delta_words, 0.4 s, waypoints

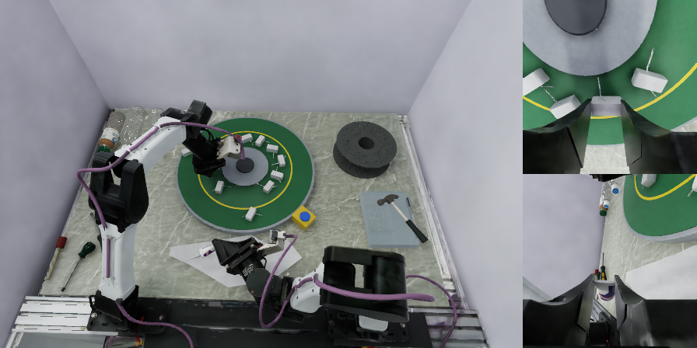R -107 752 276, -50 9 86, 35 93 11, 26. L -161 801 538, 40 91 4, 4 3 -100, 38. Camera 867, 0 84 54, 100 0 0

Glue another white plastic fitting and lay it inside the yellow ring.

R left 1 tipaway 0 close 6 L left 2 down 14 near 6 tipnear 3 tipright 1 close 38
